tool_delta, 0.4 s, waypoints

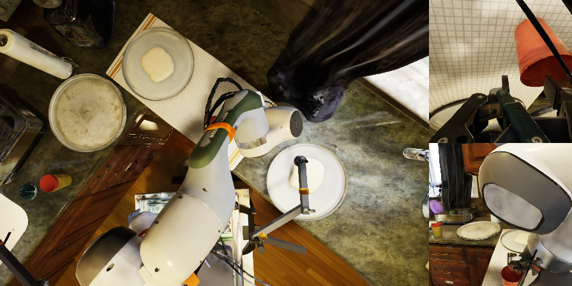R -19 784 105, -56 81 16, -47 -16 -87, 41. Camera 900, -7 100 1, 100 7 0

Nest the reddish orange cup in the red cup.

R502499531501501499497
